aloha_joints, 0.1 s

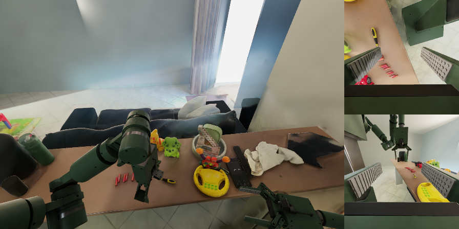R joints 84 -52 68 87 -44 64 -114, 333 -230 177, 19 98 0, 98 -19 0, 85. L joints -131 -111 153 -96 -36 128 22, 394 86 143, 0 0 -100, -96 29 0, 85. Torso joints 344. Base. Head 0 37. Camera 112 2 720, 79 0 -61, 0 -100 0
[-2.289, -1.935, 2.666, -1.684, -0.626, 2.232, 0.378, 1.00, 1.468, -0.901, 1.178, 1.515, -0.770, 1.124, -1.996, 1.00, 0.344, 0.000, 0.000, 0.000, 0.000, 0.653]

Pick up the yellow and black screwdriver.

[-2.288, -1.934, 2.666, -1.684, -0.625, 2.232, 0.378, 1.00, 1.468, -0.901, 1.179, 1.514, -0.770, 1.124, -1.996, 1.00, 0.344, 0.009, -0.003, 0.001, 0.000, 0.653]
